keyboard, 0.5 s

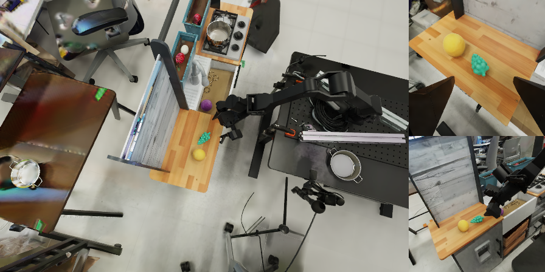R 67 887 242, -64 72 -27, -37 1 93, 86. Camera 991, 0 98 22, 100 0 0

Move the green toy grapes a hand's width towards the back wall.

> d1 f13 s6 q1
